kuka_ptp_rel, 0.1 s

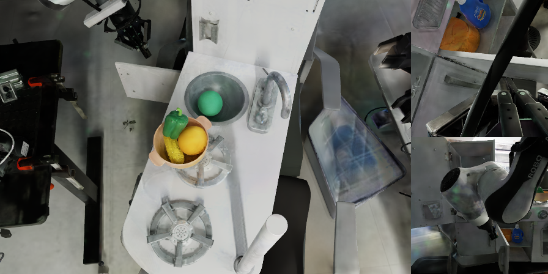R joints 41 46 -13 -105 -59 138 1, 617 204 185, 45 -55 -70, -85 -2 -53, 0. Camera 739 -531 1038, 4 46 -89, 100 -7 0

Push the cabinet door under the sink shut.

PTP_REL {A1 -0.32, A2 0.46, A3 0.17, A4 0.36, A5 0.59, A6 0.16, A7 0.68}
